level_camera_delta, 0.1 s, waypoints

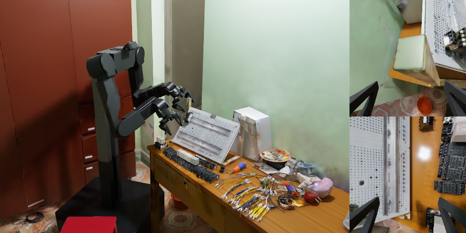R 4 741 1811, 53 85 -7, -69 38 -61, 88. L 86 669 2044, 73 62 -29, -61 39 -69, 99. Camera 874, 0 34 94, 100 0 0

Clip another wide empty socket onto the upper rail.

R470545467475504520499
